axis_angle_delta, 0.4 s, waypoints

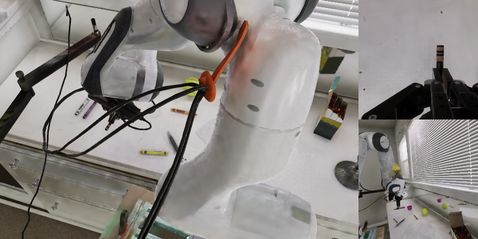R 261 430 58, -16 33 -93, -3 94 33, 8. Camera -219 -1 846, 56 24 -79, 40 -92 0

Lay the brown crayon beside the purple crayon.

position: 3.7 6.2 -1.0; rotation: 0.97 0.12 -0.22 3.6; gripper: 0.0
